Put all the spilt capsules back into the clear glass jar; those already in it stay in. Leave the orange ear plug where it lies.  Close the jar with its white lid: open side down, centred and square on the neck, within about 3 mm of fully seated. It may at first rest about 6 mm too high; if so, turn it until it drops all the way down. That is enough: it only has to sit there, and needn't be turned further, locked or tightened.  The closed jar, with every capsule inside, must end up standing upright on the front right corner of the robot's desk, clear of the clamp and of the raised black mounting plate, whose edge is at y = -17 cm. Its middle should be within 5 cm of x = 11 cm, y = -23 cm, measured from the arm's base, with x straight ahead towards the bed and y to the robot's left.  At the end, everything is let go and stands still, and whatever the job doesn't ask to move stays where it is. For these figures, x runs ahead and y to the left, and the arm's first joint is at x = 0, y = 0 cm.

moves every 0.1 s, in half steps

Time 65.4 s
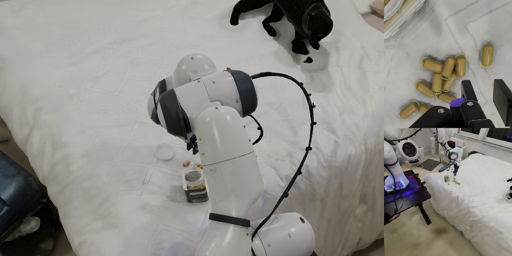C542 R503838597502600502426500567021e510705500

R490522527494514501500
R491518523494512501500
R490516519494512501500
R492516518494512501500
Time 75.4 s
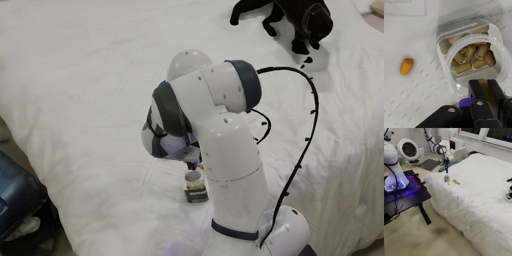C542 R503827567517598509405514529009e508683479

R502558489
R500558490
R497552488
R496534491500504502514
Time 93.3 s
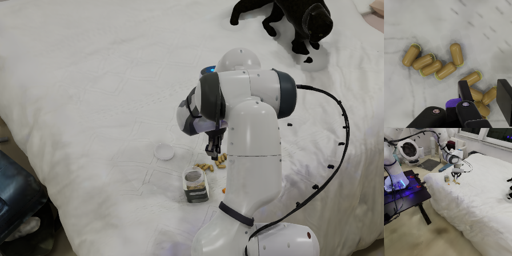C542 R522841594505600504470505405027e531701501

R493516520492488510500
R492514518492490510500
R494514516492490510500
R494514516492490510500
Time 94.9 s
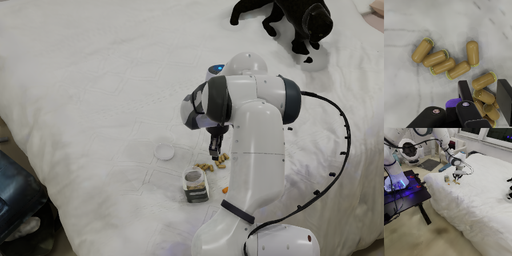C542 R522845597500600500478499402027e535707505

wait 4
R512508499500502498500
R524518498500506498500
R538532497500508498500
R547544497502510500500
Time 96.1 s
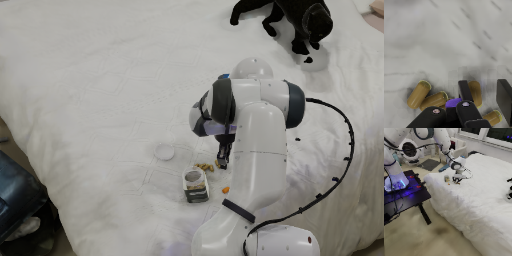C542 R529853595499600497474497404027e537712507

R503508514506500499500
R503502514506500499500
R503502512506500499500
R502502510
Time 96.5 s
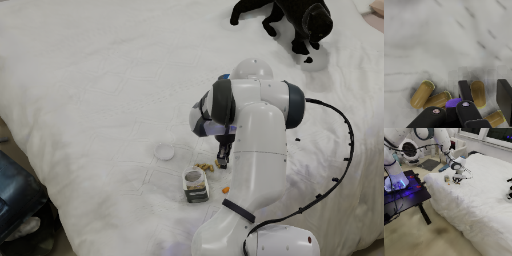C542 R529853596499600498474498404027e537712508

R504504507
R503504503
R502510500
R501514496
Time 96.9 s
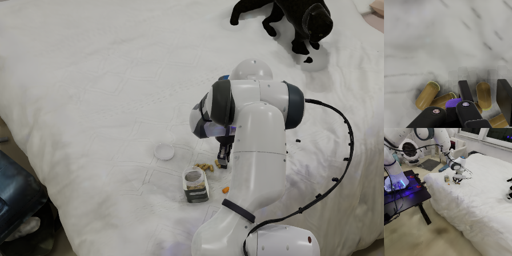C542 R529854597500600500474500404027e537713508

R501518494
R500520492
R501516494
R501512494
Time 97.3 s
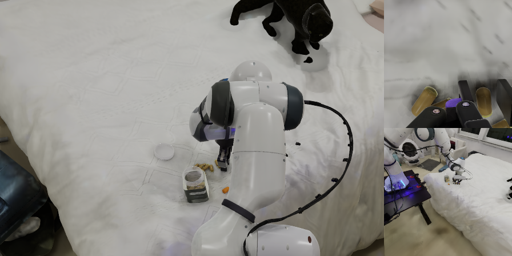C542 R529856596500600500474500404027e537714508

R501508494500500500473
R501510494500500500473
R501510498500500500477
R505512505502500500487
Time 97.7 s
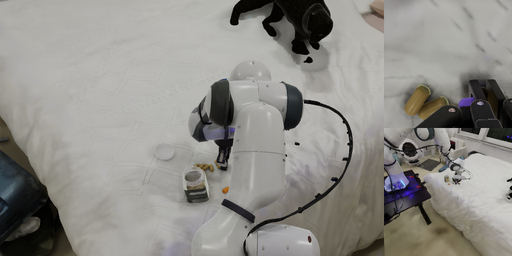C542 R528856595500600499474499403009e537713508

R507512504502500500491
R507512504502500500491
R506496509502500500491
R507480511
R505444511501506498491
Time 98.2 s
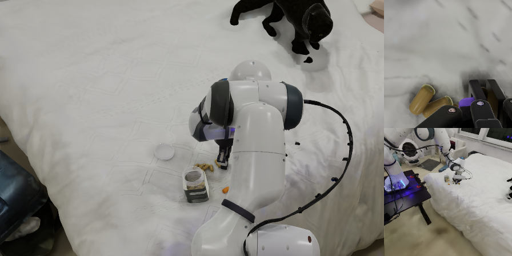C542 R529856596500600500474500403009e537713508

R500410508503510497491
R497374495503520495491
R494348477502530491491
R482344443502538489491
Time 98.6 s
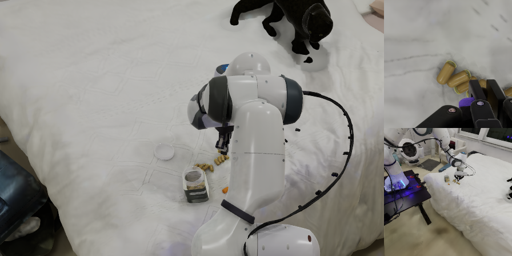C542 R528841601502600505466506406009e535706504

R470350419503544487491
R456390395502542489491
R449426381502538489491
R451456382500534490491
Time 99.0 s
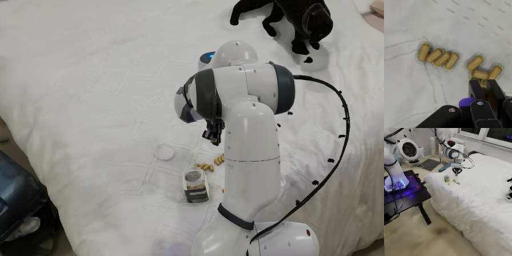C542 R520826593507599507450510414009e527692494

R452478386502532489491
R454488394504530491491
R458492401506526490491
R474488424504520493491
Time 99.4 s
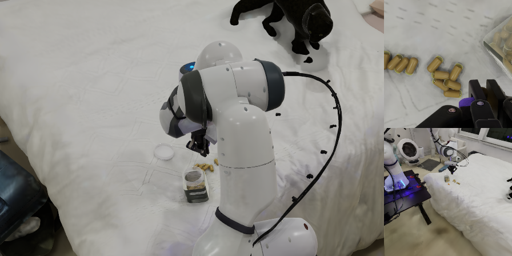C542 R511826581512599507439513422009e521687488

R480486433504516493491
R486484442505516495491
R486484444505514495491
R487486446505512495491
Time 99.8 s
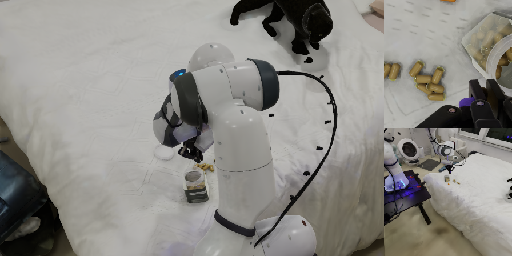C542 R507827576514599508435515426009e518685485

R490486451503512495491
R496486458503510495491
R497486464503508495491
R500486465503508497491
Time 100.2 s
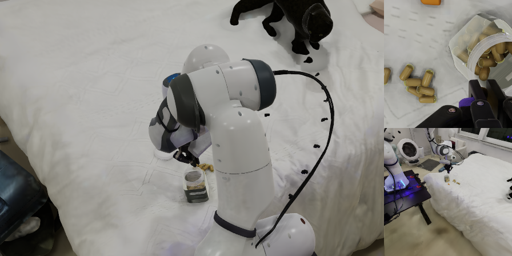C542 R504827572516598508432517429009e516684483

R498486466501508498491
R498486466501508498491
R500484467501506498491
R503484470
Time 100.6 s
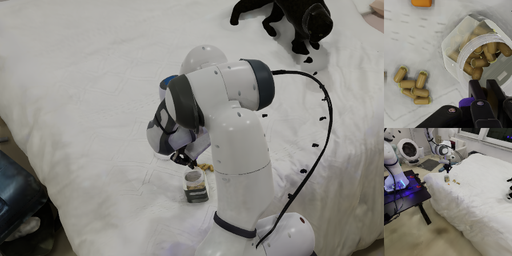C542 R502827570516598508430517430009e516683483

R506484474
R509484477
R509484479
R508486482
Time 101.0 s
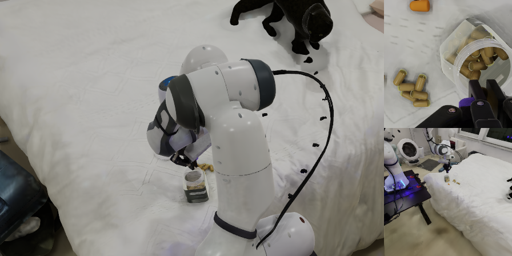C542 R503826568517598508430518431009e516682481

R505490486
R502494493
hold
hold
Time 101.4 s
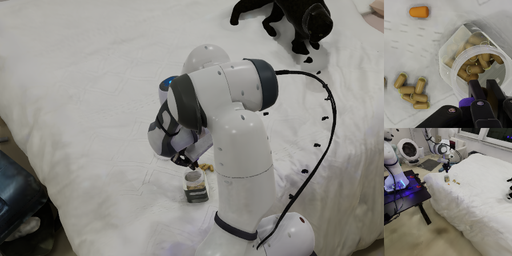C542 R503824566517598509429518431009e517681479

R499504504
R499504504
R499504504
R499504504
R499504504
R499504504
R499504504
R499504504
R499504504
R499504504
R499504504
R499502504
hold
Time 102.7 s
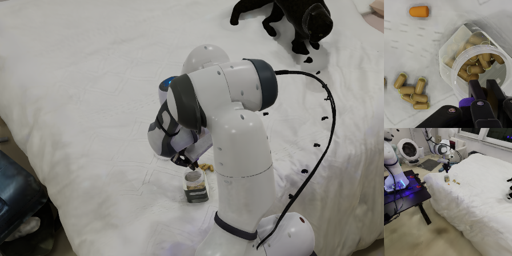C542 R503825567517598509430518431009e517681480

hold
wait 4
R501514496
R502530493
R502548491
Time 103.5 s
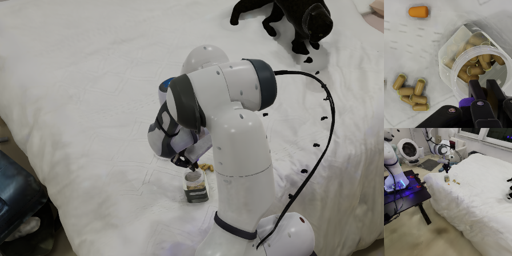C542 R503827566517598508430518431009e516682481

R502560491
R504560491
R504554493
R505534497502500500514
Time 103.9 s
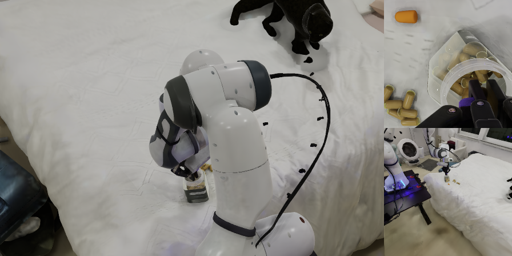C542 R503835565517598507430517431009e514686485

R504516501504500499507
R503502503504502499507
R503496503
R503496503
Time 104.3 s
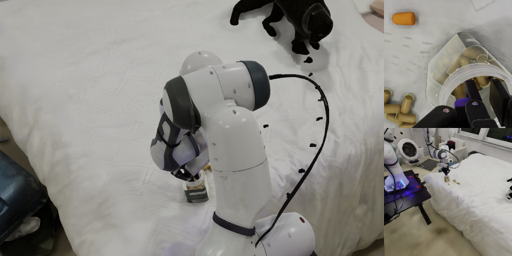C542 R504837564517598508430518431015e514687486

R502496501
hold
hold
hold
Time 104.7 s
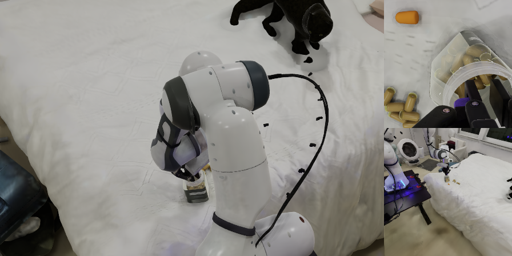C542 R504837565517598509429519432015e514687486

hold
hold
R502482500
R500464502
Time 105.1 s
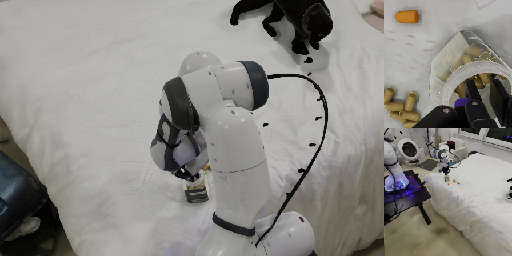C542 R504836565518598509429519432015e514686485

R499428506
R498396509
R511406530494504501511
R520428551493508506511
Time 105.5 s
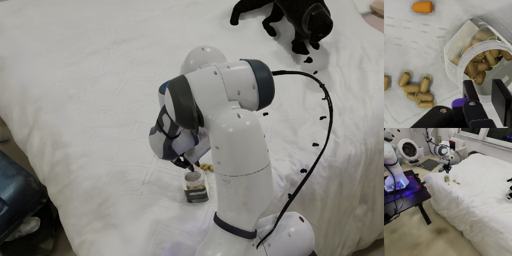C542 R504825569518598511428520434023e516683482

R524460556492508508508
R526498564488510511500
R525526570487510513500
R521544579487512515500
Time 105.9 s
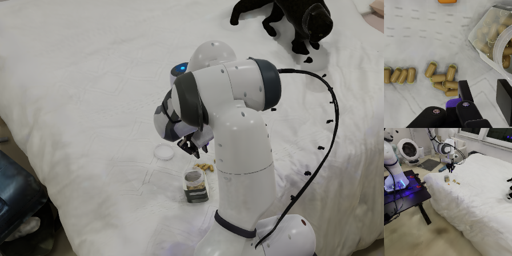C542 R510822579514599509423517439027e519684484

R511542563488508511500
R506554560489508513500
R502562559489510515500
R503570563489512515500
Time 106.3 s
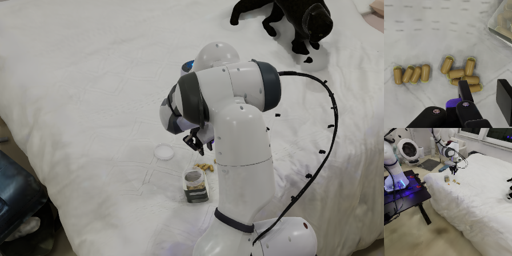C542 R513828587510599506418512444027e520691492

R502558553489508513500
R501558547489506513500
R495552540491506514500
R494548534491506514500
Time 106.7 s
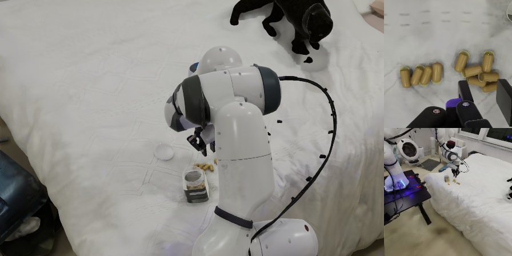C542 R515836593507600504415508448027e522699499

R493544530491504513500
R494538526491502513500
R491530521492502510500
R490526517492500510500
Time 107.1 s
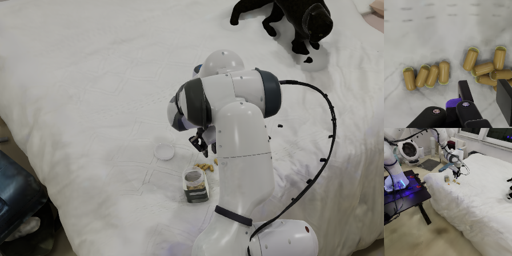C542 R517840596506600503413506450027e523703502

R489524515492500510500
R489522513493500512500
R489522513493500512500
R491522513493500512500
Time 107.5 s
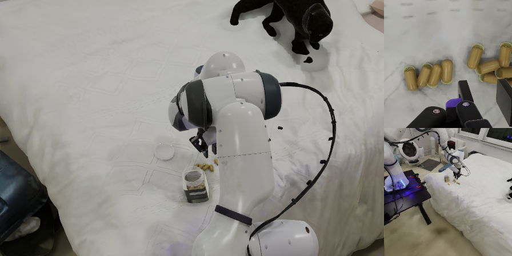C542 R517843598504600503413505452027e524706504

R490518509492500510500
R489514507492500510500
R486510503494498508500
R486506501494498508500
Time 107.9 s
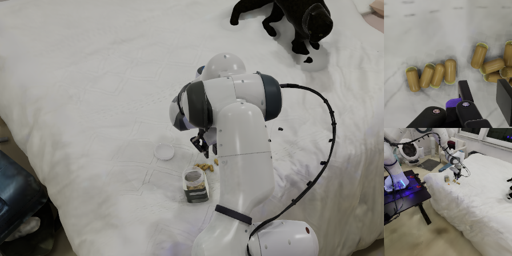C542 R517844599504600502412504453027e524708505

R486506501494498508500
R486506501494498508500
R488506503496498507500
R494504501497498505500
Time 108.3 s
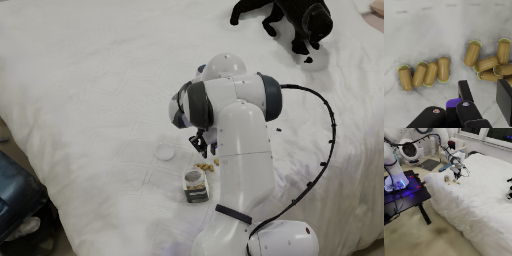C542 R516845599501600500412501452027e524708505

hold
hold
hold
hold
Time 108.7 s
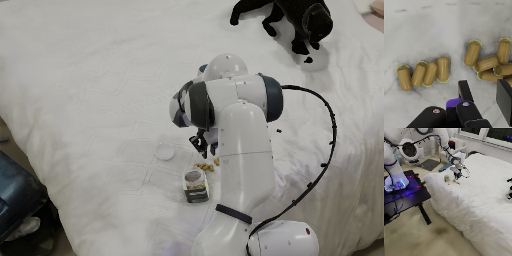C542 R515845599500600500413500451027e525709506

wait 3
R506510490
R512520481500502500500
R518534471
R524544463500504500500
R522544470
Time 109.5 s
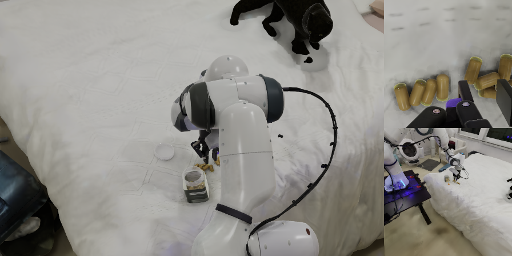C542 R517850596500600497412499453027e526710506

R519542475
R511528485
R506514492506500501500
R503504497506500501500
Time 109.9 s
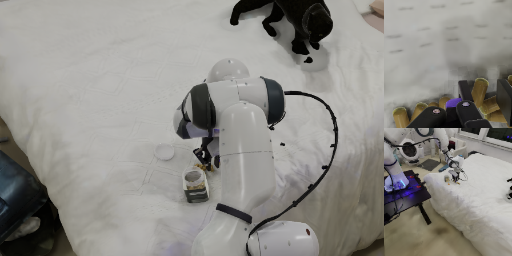C542 R519854593500600497412499453027e526712507

R502500500506500501500
hold
hold
R503500495
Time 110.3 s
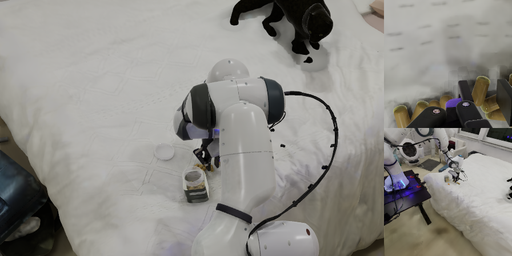C542 R519854594500600499412499453027e526712507

R503498495
R502502493
R502506493
R502510491
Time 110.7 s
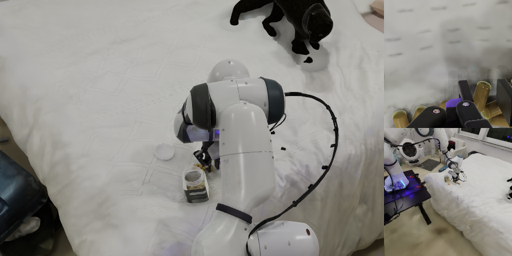C542 R519855593500600500412500453027e526712507

R501514494
R501514496
R500512498
R500510500500500500473
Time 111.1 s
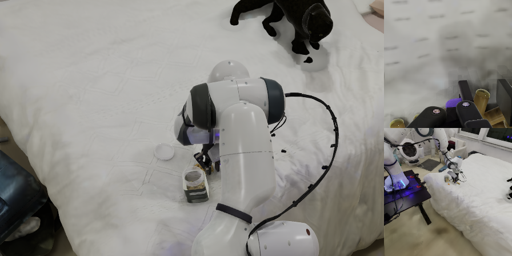C542 R519857592500600500412500453025e526712507

R500510502500500500473
R499508504500500500477
R499508504500500500488
R499508504500500500490
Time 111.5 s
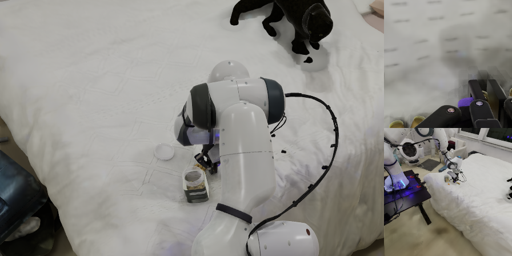C542 R519857592500600500412500453010e526711507

R499508504500500500490
R498490511500500500490
R499470515
R498430517501502498490
R499392515503504495490
R500354502502508491490
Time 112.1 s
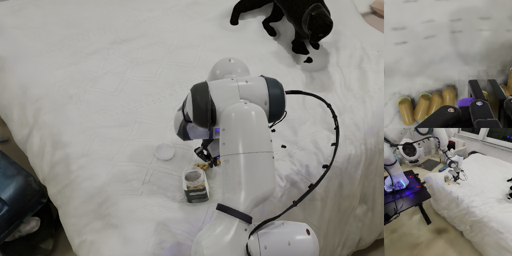C542 R519850596500600503412501453010e526708505

R503332485501512487490
R490336449502518483490
R476346417504520481490
R466398393502518481490
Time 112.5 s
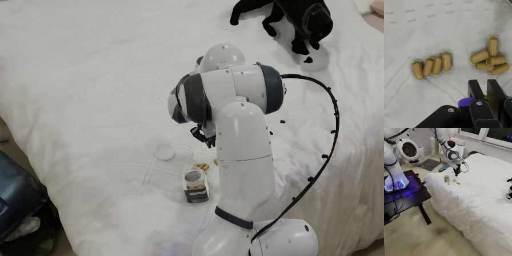C542 R517831596504600507409507458010e523696497

R459440380500518484490
R463474381500516484490
R479488411503512487490
R482492426504510489490
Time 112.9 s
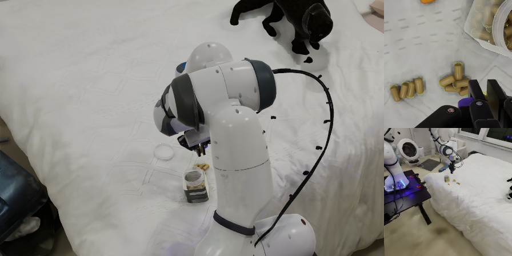C542 R509825580511599506408513464010e517687487

R488492439504510491490
R489488445506510490490
R488486451506508492490
R488486458504506493490
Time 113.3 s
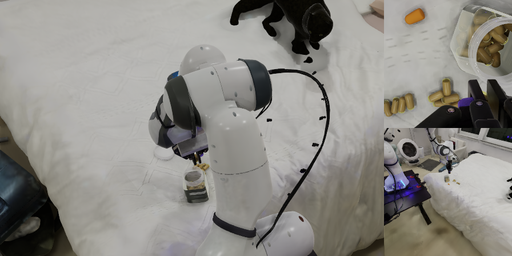C542 R506827574514599507407515466010e514685484

R492484467505506495490
R498484474505506495490
R499484478505506495490
R499484478505506495490
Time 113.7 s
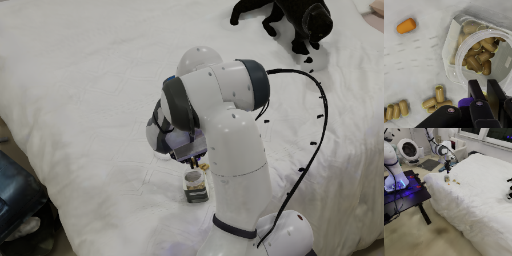C542 R504827570515599508407517468010e513684482

R497484478503506495490
R496484476503504495490
R500484482503504495490
R503482487503504495490
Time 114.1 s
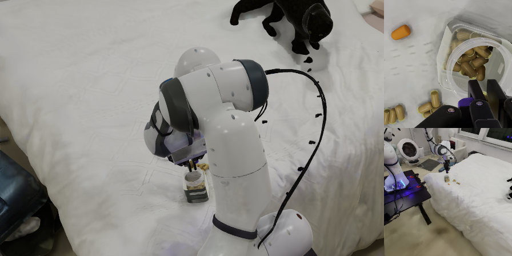C542 R502827567516599507407517469010e512683481

R506482492503504495490
R507482494503504495490
R507482494503504495490
R505482495503502495490
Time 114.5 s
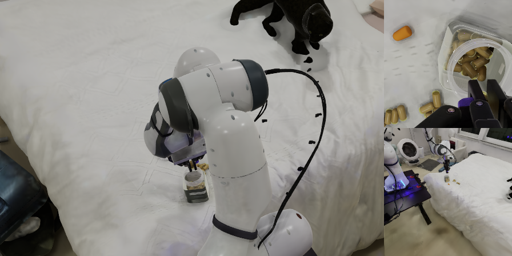C542 R503827567517598508407518469010e512683480

R505484495
R502488493
R503494495
R503498497
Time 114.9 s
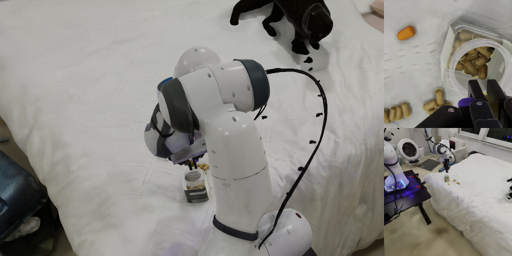C542 R503825566517598509407519470010e513681479

hold
hold
hold
hold
hold
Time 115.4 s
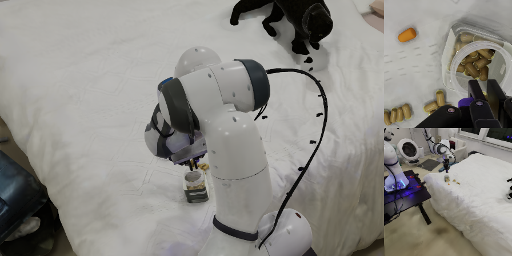C542 R503825566518598509407520470010e513681478

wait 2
R499502502
R498516500
R500532498
R499550496
R501566494
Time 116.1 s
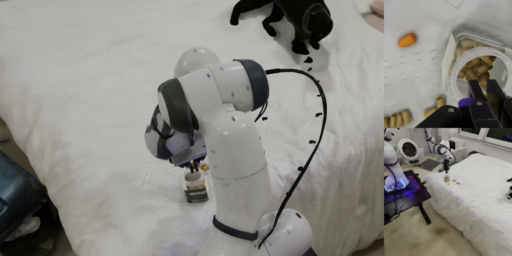C542 R504827565519598507407520470010e512682480

R497570497
R496568499
R494550501505500503514
R493532506505500503507
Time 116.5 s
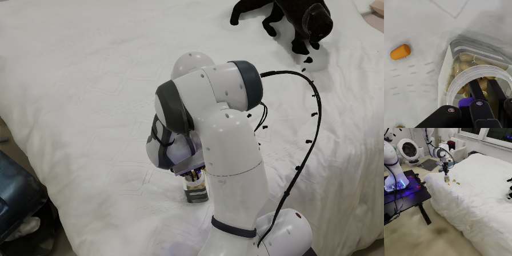C542 R504835563519598507407520469014e510686483

R492518508505502505507
R492512508505502505500
R492510508505502503500
R494510508
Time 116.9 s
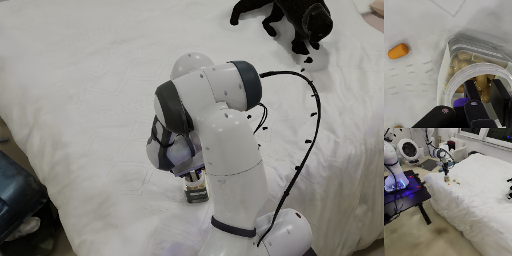C542 R504835564519598508407520470016e510686483

R495510505
R497510503
R498508500
R498504500
